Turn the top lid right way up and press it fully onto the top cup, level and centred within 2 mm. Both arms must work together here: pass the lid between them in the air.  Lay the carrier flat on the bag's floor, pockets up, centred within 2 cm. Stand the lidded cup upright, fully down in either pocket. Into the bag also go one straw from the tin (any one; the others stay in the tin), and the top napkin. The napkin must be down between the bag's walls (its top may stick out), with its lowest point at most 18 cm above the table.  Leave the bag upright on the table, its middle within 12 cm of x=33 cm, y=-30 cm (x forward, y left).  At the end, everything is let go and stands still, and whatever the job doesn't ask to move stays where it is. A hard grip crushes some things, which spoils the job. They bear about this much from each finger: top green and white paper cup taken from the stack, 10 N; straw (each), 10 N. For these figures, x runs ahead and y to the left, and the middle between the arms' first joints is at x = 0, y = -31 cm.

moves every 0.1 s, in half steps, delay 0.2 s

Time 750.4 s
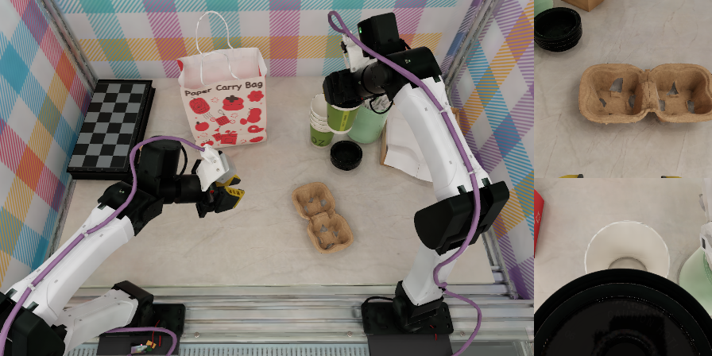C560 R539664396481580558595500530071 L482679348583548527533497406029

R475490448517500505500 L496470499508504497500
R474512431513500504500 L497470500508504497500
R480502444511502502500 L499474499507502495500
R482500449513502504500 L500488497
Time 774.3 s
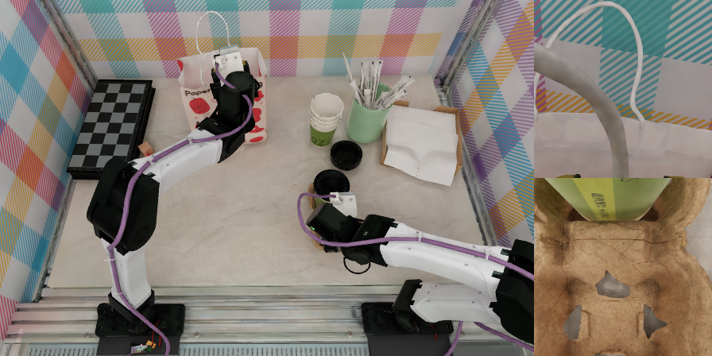C560 R537720339499585553600499504013 L474663423482508598598491519031

hold
R495514506 L500500500500500500494
R491530513 L500500500500500500494
R491542516 L500500500500500500488
R494542516 L500500500500500500488
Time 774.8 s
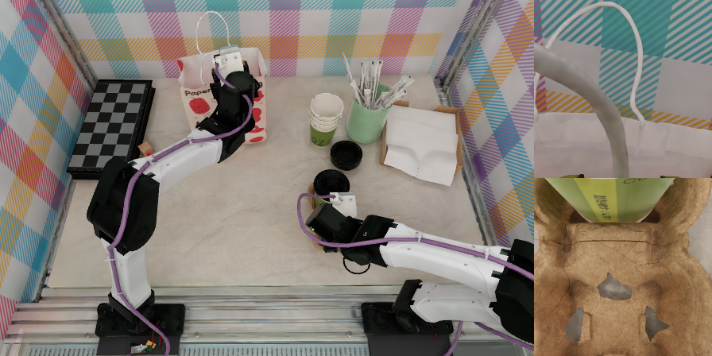C560 R537722340499585553600499504013 L474663423482508598598491519024

R494526516 L500500500500500500488
R492520517 L500500500500500500491
R492516515 L500500500500500500493
R495520512 L500500500500500500495
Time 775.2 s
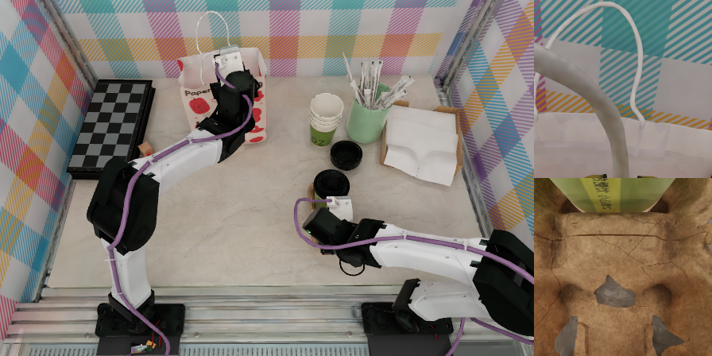C560 R536727341499585553600499504013 L474663423482508598598491519007

R498514509
R498514509 L499506499
R499516510 L499506499
R499516507 L499506499
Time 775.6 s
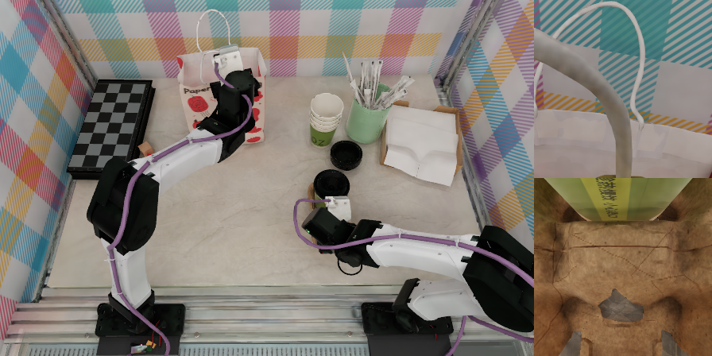C560 R535729342499584554600499503013 L474662423482508598598490519003

R500516506 L499506499499500501504
R500516503494496500500 L499506499
R501514501493496499500 L499506499
R503514500493496499500 L500506500
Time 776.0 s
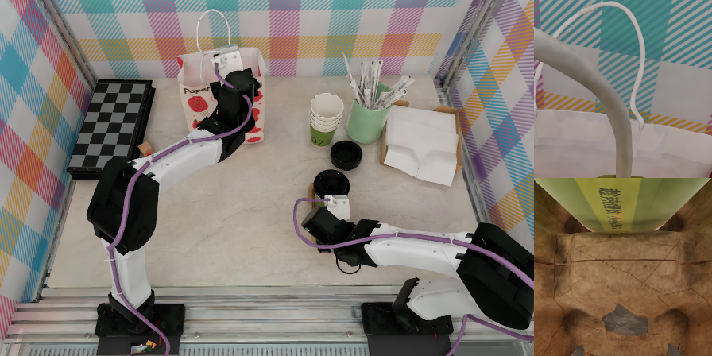C560 R535730344498584555600500503013 L474662423482508598598490519003

R503512497493494499500 L499506499
R501510496493494499500 L499506499
R501510496493496499500 L499506499
R501510496493496499500 L499504499
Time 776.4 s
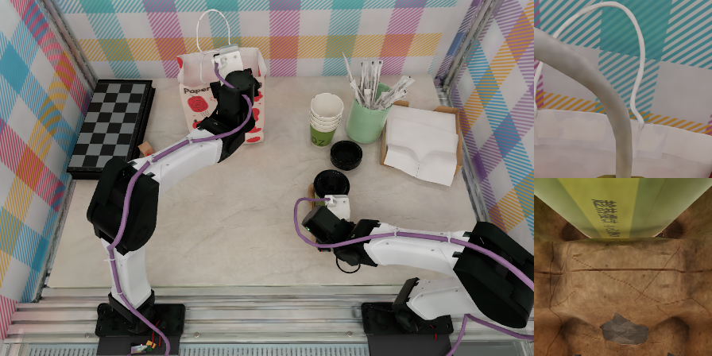C560 R535731344498583555600500503013 L474662423482508598598490519003

R500510494493496499500 L499504499
R501508493494496497500 L499506499
R501506493 L499506499
R503506494 L499504499
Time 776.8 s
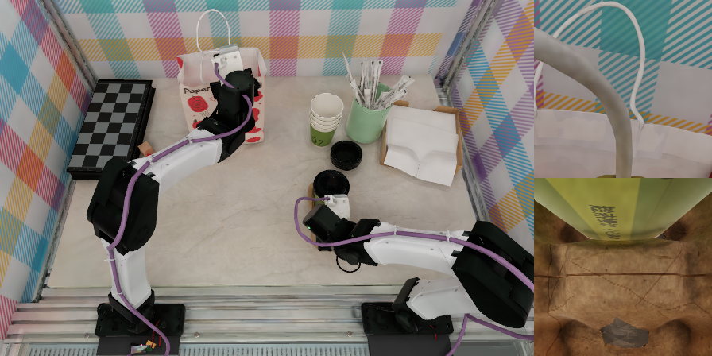C560 R535731344498584554600500504013 L474662423482508598598490519003

R503506494 L499504499
R503504494 L500506500
R503504494 L500504500
R501502496 L500504500
